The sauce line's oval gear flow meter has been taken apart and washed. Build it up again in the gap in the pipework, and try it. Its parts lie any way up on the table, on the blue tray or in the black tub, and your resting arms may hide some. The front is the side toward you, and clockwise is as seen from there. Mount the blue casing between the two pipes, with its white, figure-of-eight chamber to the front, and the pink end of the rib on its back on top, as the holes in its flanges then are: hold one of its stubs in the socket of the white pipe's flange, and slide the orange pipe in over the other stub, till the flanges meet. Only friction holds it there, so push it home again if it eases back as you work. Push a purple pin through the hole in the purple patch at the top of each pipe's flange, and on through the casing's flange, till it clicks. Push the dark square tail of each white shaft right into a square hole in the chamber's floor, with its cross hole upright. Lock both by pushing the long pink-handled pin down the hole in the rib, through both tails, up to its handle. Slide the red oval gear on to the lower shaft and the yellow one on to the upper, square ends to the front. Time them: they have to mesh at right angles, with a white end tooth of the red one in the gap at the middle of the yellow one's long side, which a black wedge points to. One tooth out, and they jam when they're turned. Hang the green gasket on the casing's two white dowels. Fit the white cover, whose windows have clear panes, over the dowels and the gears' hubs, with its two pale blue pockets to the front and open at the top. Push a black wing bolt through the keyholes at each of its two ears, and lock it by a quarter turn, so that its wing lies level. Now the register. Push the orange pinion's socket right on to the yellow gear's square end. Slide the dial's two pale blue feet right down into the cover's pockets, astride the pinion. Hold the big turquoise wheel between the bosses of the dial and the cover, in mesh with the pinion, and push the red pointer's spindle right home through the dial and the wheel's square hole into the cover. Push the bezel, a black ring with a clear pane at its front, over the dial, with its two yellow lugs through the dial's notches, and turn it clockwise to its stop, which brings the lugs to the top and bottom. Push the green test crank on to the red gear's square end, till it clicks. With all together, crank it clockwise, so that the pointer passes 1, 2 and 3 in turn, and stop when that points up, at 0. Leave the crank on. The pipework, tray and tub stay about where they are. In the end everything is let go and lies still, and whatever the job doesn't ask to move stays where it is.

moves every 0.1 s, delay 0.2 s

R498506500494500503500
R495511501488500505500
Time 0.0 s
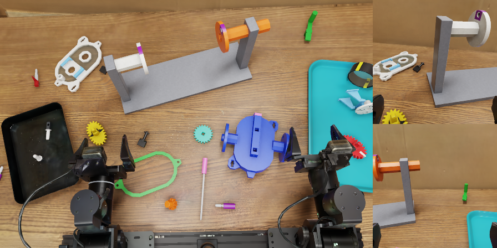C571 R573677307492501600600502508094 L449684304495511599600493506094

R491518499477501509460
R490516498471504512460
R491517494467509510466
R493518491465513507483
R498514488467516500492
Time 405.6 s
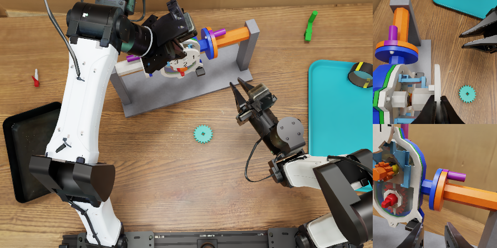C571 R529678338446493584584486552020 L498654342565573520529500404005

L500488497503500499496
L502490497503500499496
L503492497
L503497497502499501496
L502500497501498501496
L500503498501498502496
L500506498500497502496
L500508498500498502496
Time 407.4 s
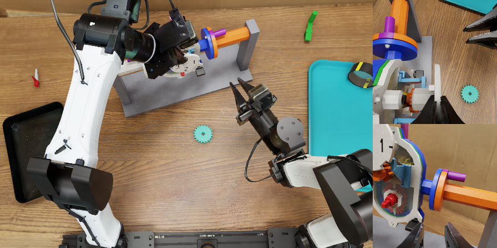C571 R529678338446493584584486552020 L498659342564573522530502405005

L498514500496498503496
L498514500496498503496
L498514500496498503496
L497513500496498503496
L497513500496498503496
L497513500496498503496
L497513500496498503496
L497513500496498503496
L497513500496498503496
L497513500496498503496
R508502503497502500500 L499507500498499501523
R517505505495505499500 L501500500500500500523
R535509508491510498500 L502496500501501499515
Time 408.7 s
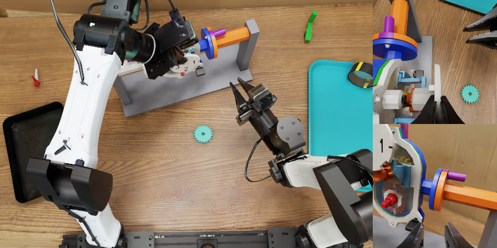C571 R529678339446493584584486552020 L498659342564574522531502405008

R549513509488513497500 L506491500502502497500
R557516505485516497500 L504487499502503496500
R558516501485516497500 L502484498502503495500
R545512498489512498500 L498477497503503494500
R533509497493509499500 L495469497504504494500
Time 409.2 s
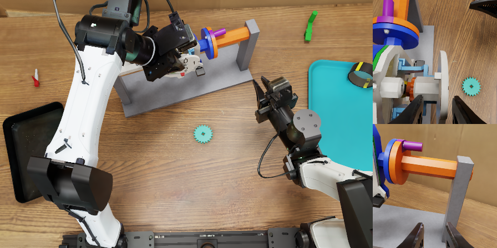C571 R547684342462511592591489539020 L496662341559578521533501406026

R516508497495505500500 L488457497506504494500
R506507497497502500500 L485450496508505493500
R502505498 L493454485509506495500
R502505498 L503461475510508496500
R502505498 L514474456509509499540
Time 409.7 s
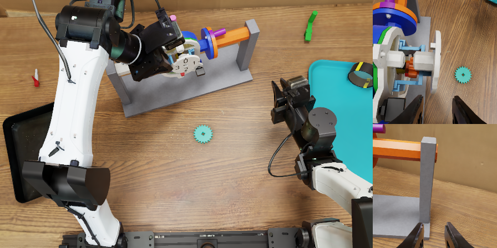C571 R557686342472518594595491530020 L488656338557580519535497406026

R501505498 L518479440510508503540
R501504498 L520489431511509505540
R500502499 L516499430510507506523
L510515440507506507511
L509525449507506508500
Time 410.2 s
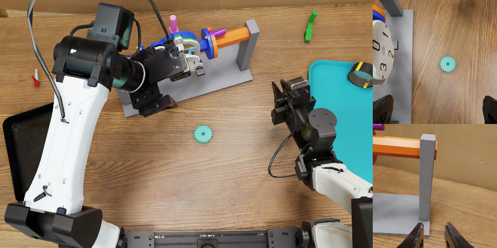C571 R558686341472519594595491530020 L491656318551584518528504404082

L515539471507509509500
L520548488507512511500
L524557497507516513500
L525563498507518514500
L524563498505520516500
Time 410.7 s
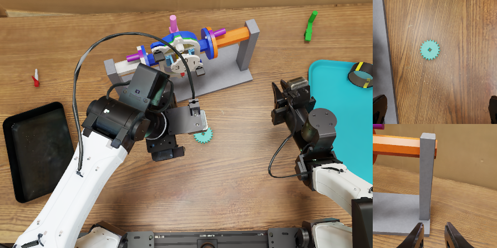C571 R558687341472520594595491530020 L496675304538590519515515402088

L522559498504520516500
L522542512500517515500
L523528524496514515500
L525516539494510513500
L530508548494509510500
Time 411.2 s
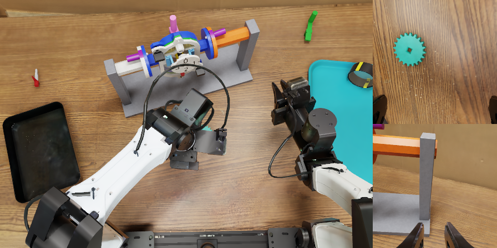C571 R558687341472520594595491530020 L502704303515598511491513401088

L527504541496508506500
L523503533497507502500
L517496520499505498500
L517490513501504495500
L515488508502504494500
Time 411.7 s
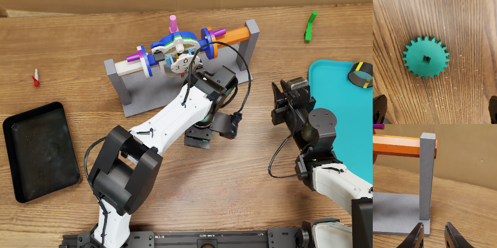C571 R558687341472520594595491530020 L507713316495600499483498401088

L515488507502503493500
L514489507502503493500
L515489506501503493500
L513491505501503494500
L510494502500502495500
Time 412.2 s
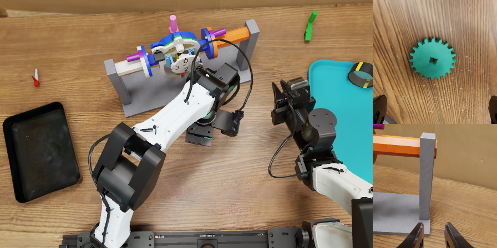C571 R558687341472520594595491530020 L508713318494600499482498402088

L506498499499501497500
L504498499
L502499500
hold
hold
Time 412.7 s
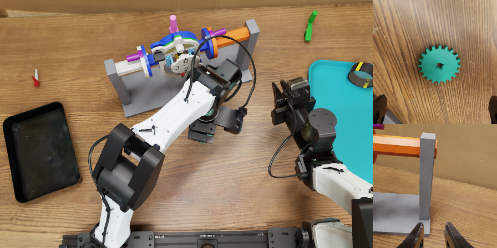C571 R558687341472520594595491530020 L511710319499600500480500402088

hold
L501506500501503500500
L501512500501507500500
L499524497500511500500
L496533492498513502500
L493535488496512504500
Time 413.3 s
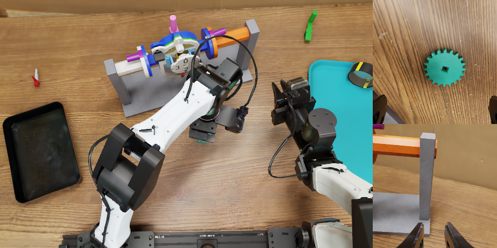C571 R558687341472520594595491530020 L512711321502600503477504403088

L493532488496509504500
L494529489497506503500
L494526490497504503500
L494524490496503503500
L494522489496502503500
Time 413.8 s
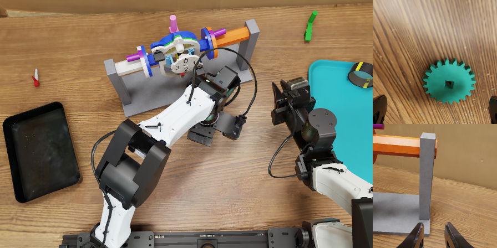C571 R558687341472520594595491530020 L512719321502600504467504406088

L493520489497501503500
L494519489497501503500
L494519490497501503500
L494520490497501503500
L493517489496501503500
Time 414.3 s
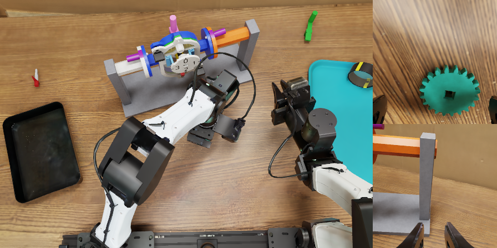C571 R558687341472520594595491530020 L512724321502600504465504406088

L493514489496501504500
L494512490497500503500
L494511490497500503500
L494510490497500503500
L494510490497500503500
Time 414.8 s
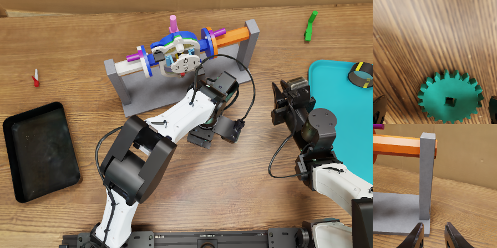C571 R558687341472520594595491530021 L512726321502600503464504407088

L495509492498500503500
L497506494
L499503497
hold
hold
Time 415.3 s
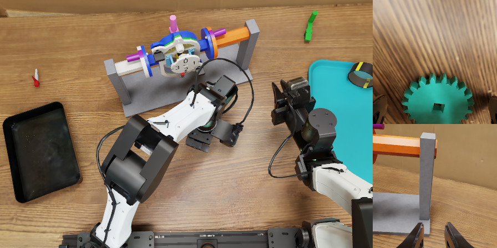C571 R558687341472520594595491530021 L511728318500600500464500407088

hold
hold
hold
hold
hold
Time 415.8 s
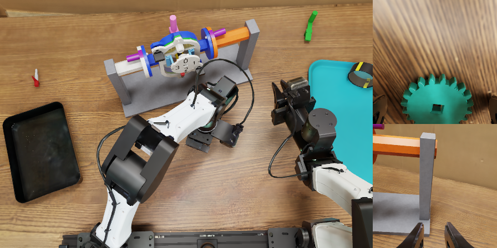C571 R558687341472520594595491530021 L511728318499600501464500407088

L500500500500500500460
L500500500500500500460
L500500500500500499480
L500500500500500499489
L500500500499500500489
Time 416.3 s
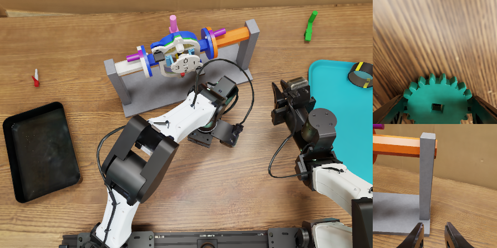C571 R558687341472520594595491530021 L511728318499600501464500407059

L500500500499500500489
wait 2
L500496500
L499493499
R489495503500493497500 L499480501500499499490
R478490506500487494500 L497467502500498498490
R457472511504474488540 L491449504501489492490
R440452515509462484540 L490431509504481485490
R427438507515453483540 L480419508505469478490
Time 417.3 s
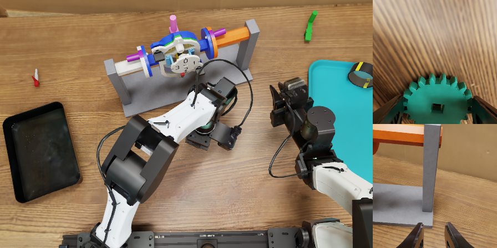C571 R556689341469527591593491535031 L508727315495600495465494407058

R423431497518448484530 L471420502503462475490
R426429482520446487518 L466430488499458473490
R430426472522445490500 L467437481496457472490
R439425461524447494500 L470441474495457471490
R445425454525448497500 L472442471495458469490
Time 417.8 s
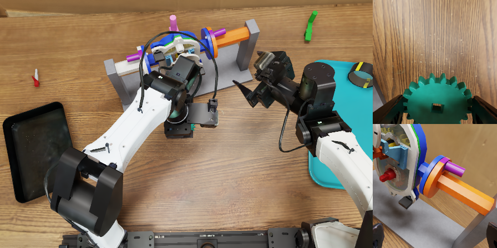C571 R533669343431530566560472575089 L496701316520598503506502400058

R458440458522457500500 L476446465495459468490
R468451464519465502500 L480449463495460467490
R480473477512477502500 L490450471495465468490
R486486487508485502500 L497450482495470470490
R491493494505490502500 L513447507496481476490
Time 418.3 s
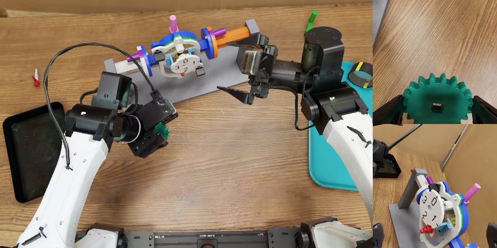C571 R518645330407523530516452586089 L482682304547586519557487419058

R492496496503493501500 L524444526497489482490
R493495498502494501500 L534438546501494486490
R493495498502494501500 L540438551502496487490
R494496498501496501500 L544442550502497488490
R496498498 L546444549502497488490
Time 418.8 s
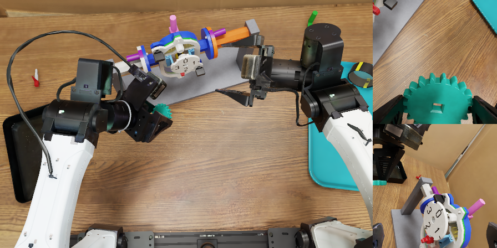C571 R516644328405521524510449585089 L487664313560575528568470433058

R498498499 L539453538502498490490
L531462528502498491490
L518472513502499494490
L510477504503499495490
L505480499503500496490
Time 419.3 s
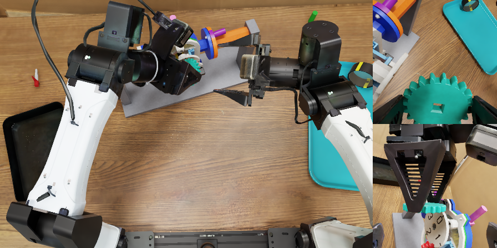C571 R515643327404520521508448585089 L502651331566569529567463435058

L504481498504501497490
L503481498504501497490
L503482498504501497490
L503486498503501497490
L502490497502501498490
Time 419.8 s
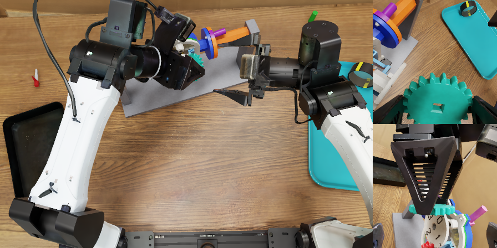C571 R515643327404520521508448585089 L503649332567567531567462436058

L501492498
L500494498
L500496498
L499497498
L499497498
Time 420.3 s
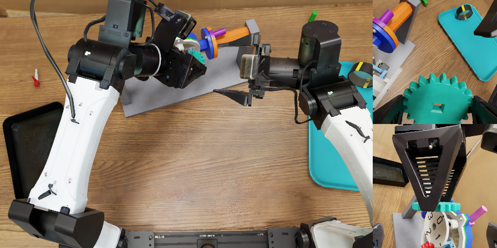C571 R515643327404520521508448585089 L504647332569566531566462435058

L499497498
L499498499
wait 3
R493501503501500499500
R486501504503500498500
R481502506503500497500
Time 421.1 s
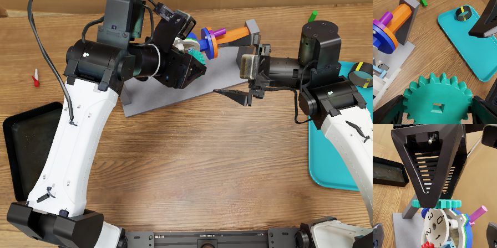C571 R514643327404520521508448585089 L504646331569565531565462435058

R482502507503501498500
R485501508503502498500
R488502507502502499500
R491501507502502499500
R493501506
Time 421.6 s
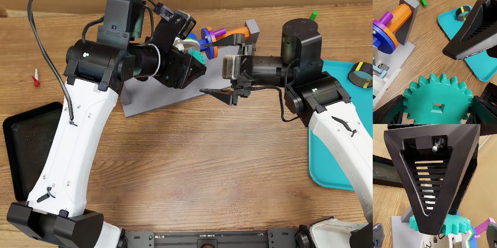C571 R507644328404522519505446584089 L504646331569565531565462435058

R493500506
R493500505
R493500505
R495500504
R497500504
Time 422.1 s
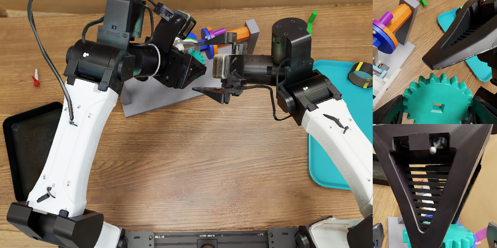C571 R503644329405522520504445583089 L504646331569565531565462435058

R499499503
R500499503
R500499503
R500499502
R500499502
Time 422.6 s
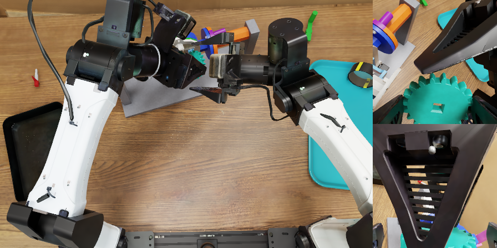C571 R502645330405522520505445583089 L504646331569565531565462435058

hold
hold
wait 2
R498501500
R496501500
R497501500
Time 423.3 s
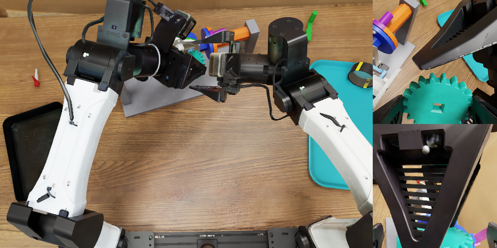C571 R502645330405522521506445583089 L504646331569565531565462435058

R498501500
hold
hold
R500500500500500500460
R500500500500500500460
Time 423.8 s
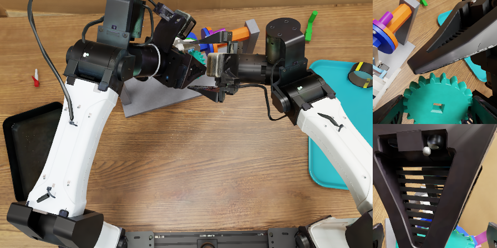C571 R501645330405522521506445583089 L504646331569565531565462435058

R500500500500500500479
R500500500500500500489
R500500500500500500489
R500500500500500500489
hold
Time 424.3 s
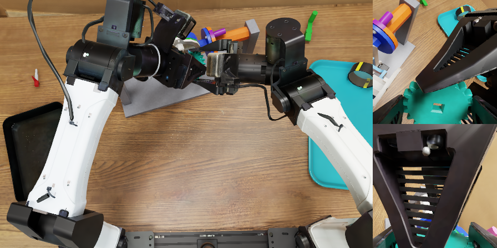C571 R501645331405522521506445583059 L504646331569565531565462435058

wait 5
L500500500500500500517
L501500500500500500517
L501500500500500500511
hold
L497498500
L494497499
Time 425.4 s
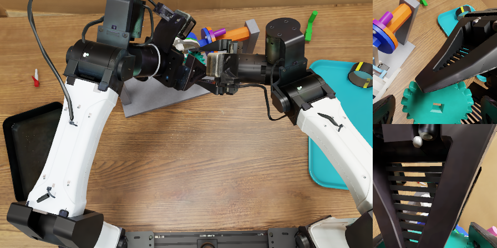C571 R501645331405522521506445583059 L504646331569565531565462435074

L490492497
L487486495
L481476494503500499500
L479470493505501499500
R498498504495502500490 L481471493505502499500
R495496509489504500490 L486473494506502498500
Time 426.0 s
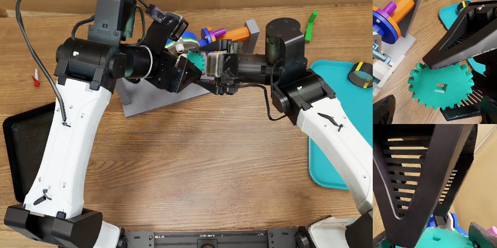C571 R501645331405522521506445583059 L499644329568568529567460437074

R491494518476509500490 L493481498506503498500
R488495524465514499490 L496488499504502499500
R487495527459518500490 L492495506504499501500
R487495528457521500490 L485501514505496503500
R491499526456523501490 L469513529506491508460
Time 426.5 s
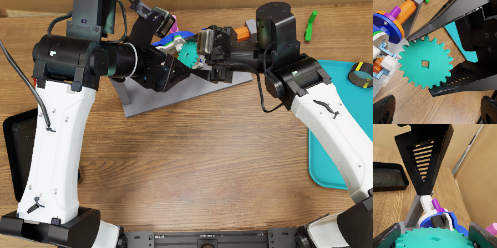C571 R497642336407529523512467593059 L495639327568566530566461436074

R495504525456525501490 L455526540506486513460
R503511524456528501490 L443538545504482517471
R508516524456529500490 L437545546502480519489
R511520521457530500490 L432547542501479520495
R512521520459531500490 L428546538501478520500
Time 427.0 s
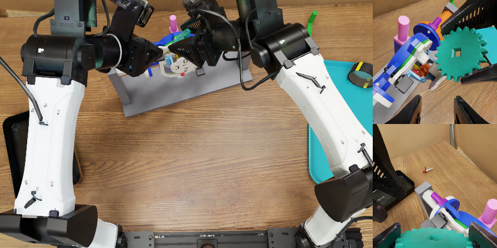C571 R494642345415546528540520589059 L482643339556568547578474444027

R514522517460532500490 L425545532500478520500
R515521515462533500490 L423545528499478520500
R514518512469529500490 L423549525497480519500
R512514510476524500490 L424552523497482518500
R510509507485515500490 L426556519496483517500
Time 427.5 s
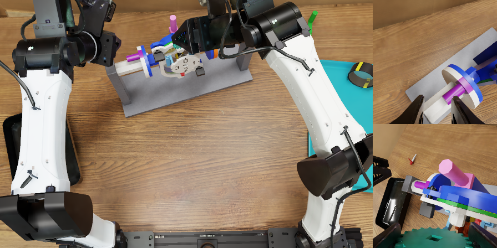C571 R497650350427562528566555552059 L458656353528574561593493465024

R507506505492509500490 L428558514495485515500
R506505503496505500490 L429559508494485514500
R506505503498503499490 L429559504494486514500
R506505502 L430560498493486513500
R505504502 L430560493493486513500
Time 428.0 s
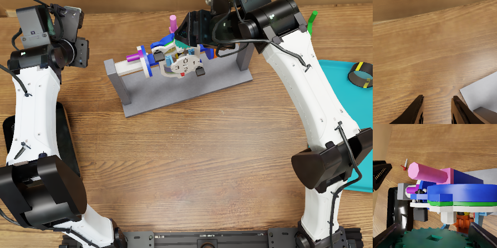C571 R499652352432567530573563526059 L427676363498576565599512488024

R504504501 L431561486492486513500
R503504500 L432561480491485513500
R502504500 L435560474491486512500
R502504499 L437558470490486511500
R502503500 L449548471491488509500
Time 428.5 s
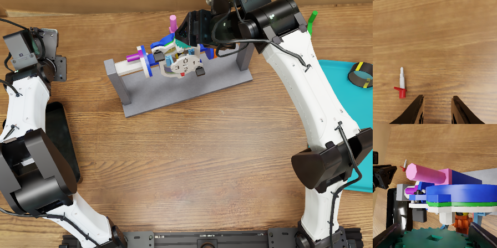C571 R499652352433567530574562526059 L401697362475575561596527506024

R501502500 L461539475492491508500
L478525483493494505500
L488517489494497503500
L493512492496498502500
L494512493496498502500
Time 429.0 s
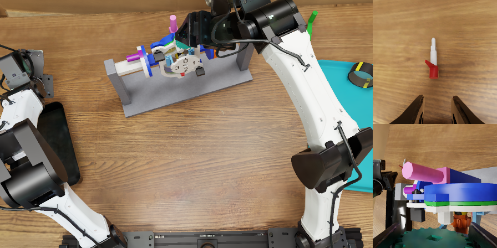C571 R500653352433568530574562525059 L385709355462576553592535516024

L494512493496498501500
L494512493496498501500
L495510494497498501500
L497507495
L498503497
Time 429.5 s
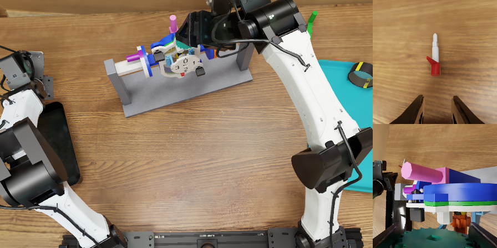C571 R500653352433568530574562525059 L384711353460576551592537516024

hold
hold
hold
hold
hold
